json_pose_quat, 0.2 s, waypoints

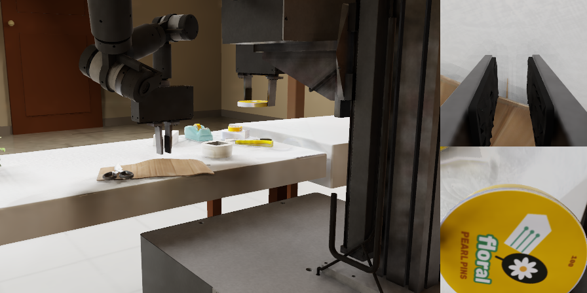R 355 -171 150, 1 0 -100, -100 -10 -1, 85. L 384 119 39, 0 1 -100, 4 -100 -1, 15. Camera -644 644 265, 81 -55 -19, -56 -83 0
{"right": {"position": [0.355, -0.171, 0.150], "rotation": [0.003, -0.740, 0.673, -0.002], "gripper": 0.085}, "left": {"position": [0.384, 0.119, 0.039], "rotation": [0.003, -1.000, -0.022, -0.002], "gripper": 0.015}}

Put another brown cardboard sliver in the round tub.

{"right": {"position": [0.355, -0.168, 0.148], "rotation": [0.002, -0.745, 0.667, -0.001], "gripper": 0.074}, "left": {"position": [0.385, 0.121, 0.037], "rotation": [0.000, -1.000, -0.018, -0.007], "gripper": 0.014}}
